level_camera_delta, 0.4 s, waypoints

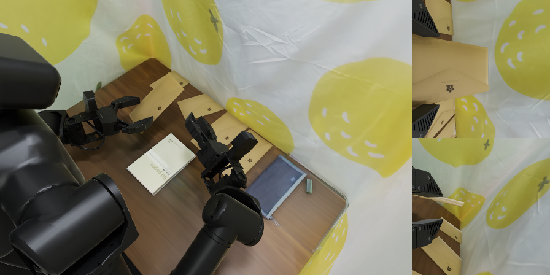R -37 661 499, -39 11 91, 68 71 21, 37. L -201 727 599, 82 21 53, 55 -8 -83, 104. Camera 838, -1 84 55, 100 1 0

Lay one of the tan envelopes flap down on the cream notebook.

R500501500500500500499 L594469483520528477494
